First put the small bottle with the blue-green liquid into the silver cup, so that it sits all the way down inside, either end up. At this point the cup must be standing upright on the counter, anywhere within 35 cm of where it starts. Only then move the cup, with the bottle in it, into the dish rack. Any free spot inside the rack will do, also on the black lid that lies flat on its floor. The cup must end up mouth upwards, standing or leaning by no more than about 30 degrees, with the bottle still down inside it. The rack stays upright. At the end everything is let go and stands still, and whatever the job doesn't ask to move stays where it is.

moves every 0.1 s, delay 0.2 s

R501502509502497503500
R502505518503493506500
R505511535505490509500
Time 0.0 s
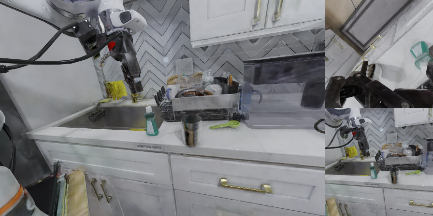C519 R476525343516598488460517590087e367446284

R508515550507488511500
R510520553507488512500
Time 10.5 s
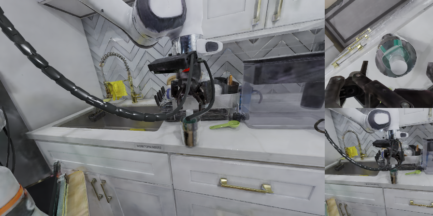C519 R517546342500600500441500581087e409443302

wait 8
R499507499
R497514498
R497522498
R497527498
R498524498
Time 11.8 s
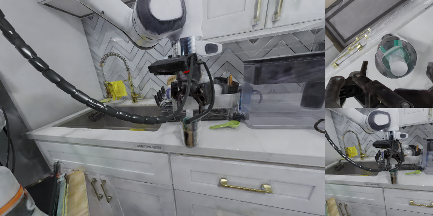C519 R516548342500600500441500581087e410443302

R499519498
R499511499
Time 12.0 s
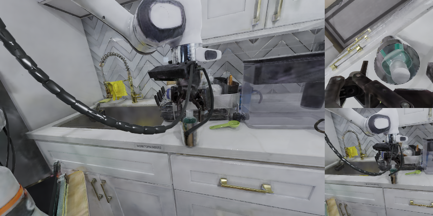C519 R516552342500600500441500581087e410444303

R499505499
R499502499
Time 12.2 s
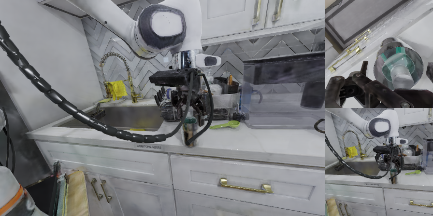C519 R516555341500600499441501581087e412444303

hold
R499500499501501500460
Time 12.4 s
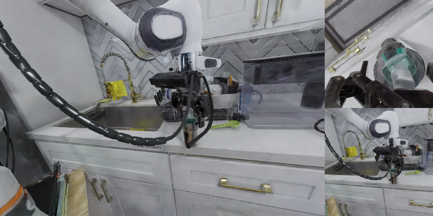C519 R516556341500600499441501581087e412444304

R499500499501501500460
R498500499501501500460
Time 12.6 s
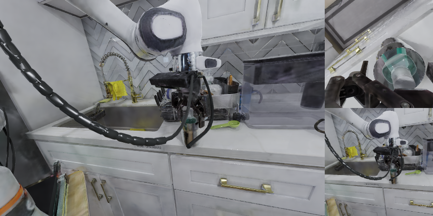C519 R516556341500600499441501581087e412444304

R498500498501501500460
R498500498501501501460
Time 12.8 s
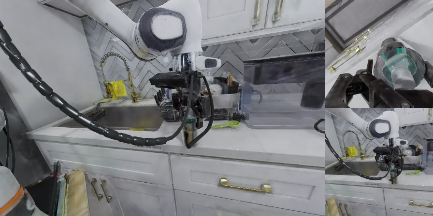C519 R516556342500600499441501581072e412444304

R498500499501501501460
R498500499501500500460
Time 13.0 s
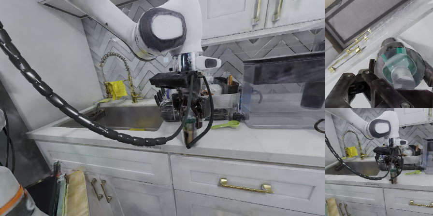C519 R516556342500600500441501581070e412444304

R498500499
R498500499
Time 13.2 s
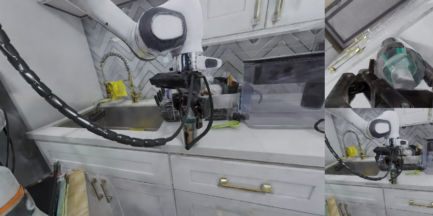C519 R516556341500600500442500581070e412444304

R498500499
R498500499
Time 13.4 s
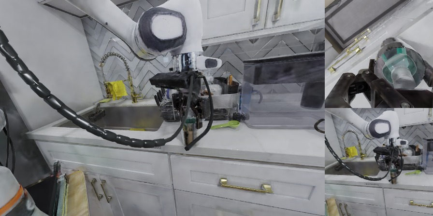C519 R516556341500600500442500581070e412444303

R499490500
R499479500
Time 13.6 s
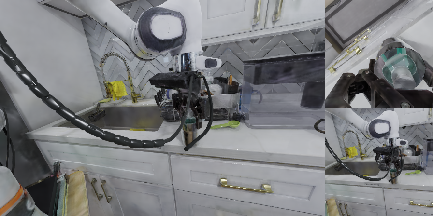C519 R516556341500600501442500581070e412444303

R500456500
R499434500
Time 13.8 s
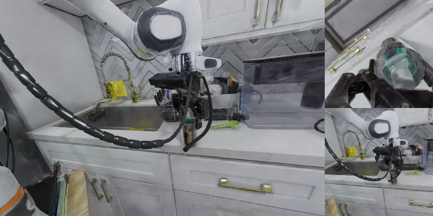C519 R516556341501600501442500581070e411444303

R500414502
R500403504
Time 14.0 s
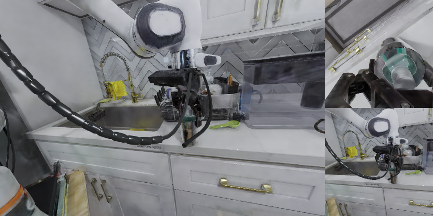C519 R516552341500600501442500581070e410443302

R498406519
R496413533
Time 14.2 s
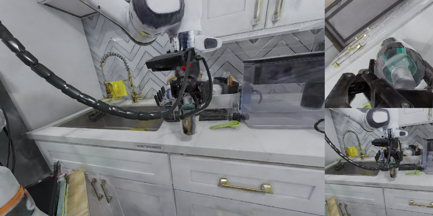C519 R516541341501600502442499581070e406443301

R493435556
R492454573498501502490
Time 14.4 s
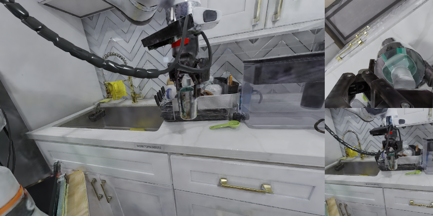C519 R515527343501600502441499581070e403442299

R492474585497501502490
R494487589497502502490
